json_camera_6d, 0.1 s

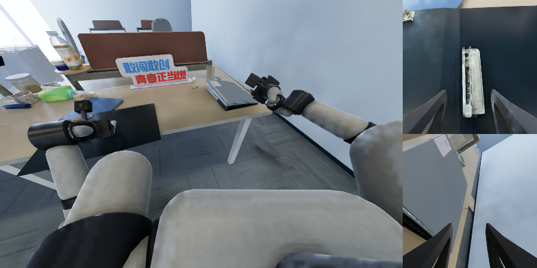R 263 -232 554, -16 -54 82, 47 -78 -42, 37. L -425 -24 500, -27 -12 95, 94 -23 24, 52. Base. Camera 383, 0 -69 -72
{"right": {"position": [0.263, -0.232, 0.554], "rotation": [-0.867, -0.318, -0.382, 0.470, -0.777, -0.419], "gripper": 0.037}, "left": {"position": [-0.425, -0.024, 0.500], "rotation": [-0.186, -0.966, -0.177, 0.944, -0.226, 0.239], "gripper": 0.052}, "base": [0.000, 0.000, 0.000]}

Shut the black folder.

{"right": {"position": [0.263, -0.232, 0.554], "rotation": [-0.867, -0.318, -0.382, 0.470, -0.777, -0.419], "gripper": 0.038}, "left": {"position": [-0.434, -0.032, 0.465], "rotation": [-0.179, -0.952, -0.250, 0.952, -0.231, 0.199], "gripper": 0.058}, "base": [0.000, 0.000, -0.001]}
